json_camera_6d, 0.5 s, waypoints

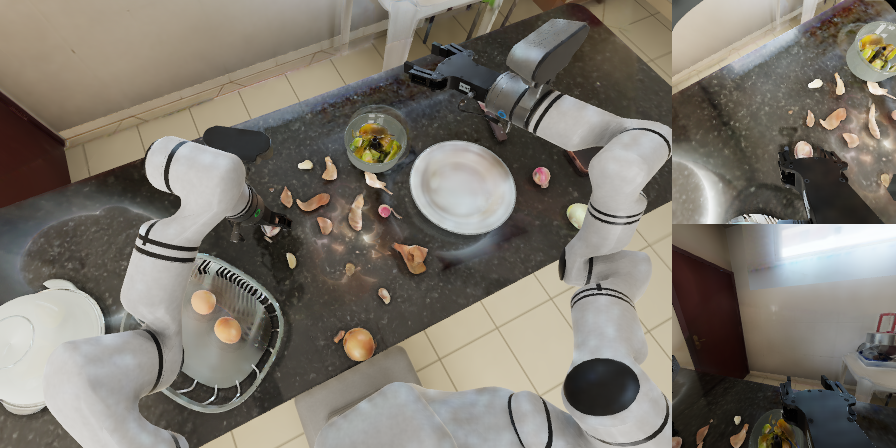R 150 -278 548, -63 -59 50, 76 -60 24, 62. L -136 -3 660, 3 16 99, 99 15 -6, 62. Camera 645, 0 -36 -93
{"right": {"position": [0.150, -0.278, 0.548], "rotation": [-0.162, -0.535, -0.829, 0.759, -0.605, 0.241], "gripper": 0.062}, "left": {"position": [-0.136, -0.003, 0.660], "rotation": [0.161, -0.975, 0.154, 0.986, 0.154, -0.057], "gripper": 0.062}}

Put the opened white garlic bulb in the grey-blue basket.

{"right": {"position": [0.150, -0.278, 0.548], "rotation": [-0.162, -0.535, -0.829, 0.759, -0.605, 0.241], "gripper": 0.062}, "left": {"position": [-0.136, -0.001, 0.668], "rotation": [0.162, -0.975, 0.154, 0.986, 0.155, -0.057], "gripper": 0.044}}
